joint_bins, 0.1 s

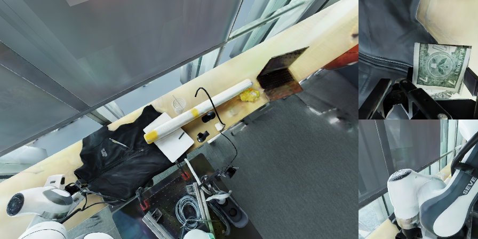R joints 39 51 0 -94 -1 144 20, 516 416 77, -2 -2 -100, -35 94 -1, 70. Camera 336 -93 986, 27 -18 -94, -51 -86 2

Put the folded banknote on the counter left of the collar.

131 132 127 134 129 128 134 146
